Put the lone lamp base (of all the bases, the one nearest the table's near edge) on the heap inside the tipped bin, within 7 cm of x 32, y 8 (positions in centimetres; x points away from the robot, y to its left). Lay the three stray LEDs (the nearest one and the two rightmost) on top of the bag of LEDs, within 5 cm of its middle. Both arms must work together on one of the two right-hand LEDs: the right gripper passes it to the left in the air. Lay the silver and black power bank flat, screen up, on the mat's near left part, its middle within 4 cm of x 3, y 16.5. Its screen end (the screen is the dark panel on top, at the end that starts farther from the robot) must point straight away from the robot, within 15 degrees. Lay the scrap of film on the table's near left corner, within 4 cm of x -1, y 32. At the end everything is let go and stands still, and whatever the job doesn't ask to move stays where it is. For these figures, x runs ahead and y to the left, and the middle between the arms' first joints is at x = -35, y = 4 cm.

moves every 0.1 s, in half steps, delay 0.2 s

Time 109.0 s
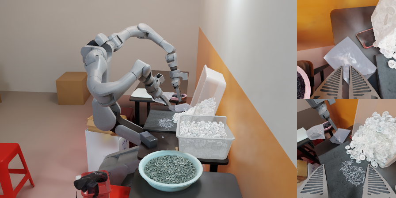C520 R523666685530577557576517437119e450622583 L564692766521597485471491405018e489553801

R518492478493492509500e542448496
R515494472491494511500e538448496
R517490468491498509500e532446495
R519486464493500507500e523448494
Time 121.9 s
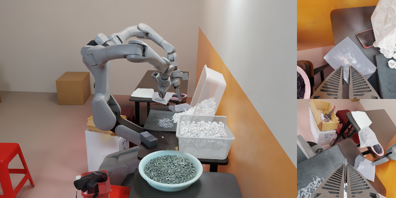C520 R525670718498580561565455561004e483574598 L564692766521597485471491405018e488553801

hold
L477500486493498507500e493502509
L416492448470492521500e475506531
L353466392441486538500e451512555
L324418349420484546500e435522569
L339368333412486543500e428530567
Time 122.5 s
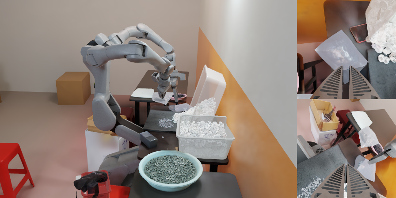C520 R525670718498580561565455561004e483574598 L542688751504591458482459410018e482555808

L379348353419488534500e435532555
L430382406446492521500e457524534
L474446464477496508500e481512514
L495486490
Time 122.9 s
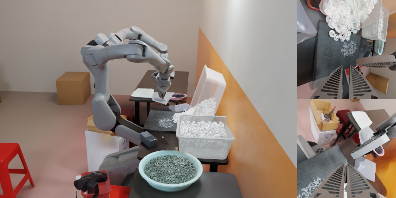C520 R525670718498580561565455561004e483574598 L521665727492563422500422437018e474559816

L500496498
hold
hold
hold
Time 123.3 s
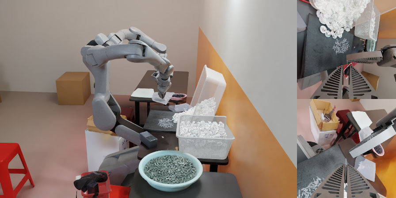C520 R525670718498580561565455561004e483574598 L520663726492560421501420439018e472560817

hold
R500500500500500500507 L499506490
L498512484
L499512486
L501512488
L501510486
L499508490
